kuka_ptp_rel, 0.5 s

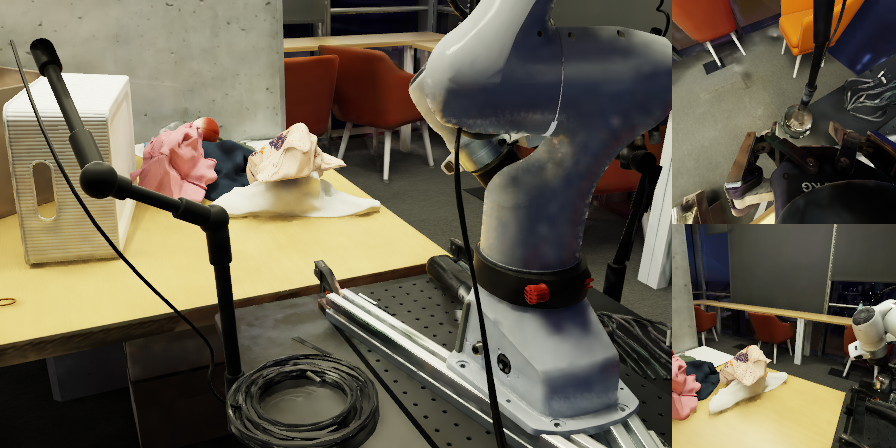R joints -24 9 1 -156 -69 136 -21, 264 -237 82, -30 -57 -76, -88 48 -1, 88. Camera -582 444 515, 87 -31 -38, -34 -94 0

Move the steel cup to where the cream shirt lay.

PTP_REL {A1 -0.60, A2 3.58, A3 -2.10, A4 1.27, A5 -4.50, A6 1.75, A7 2.82}
GRIP(88.6)
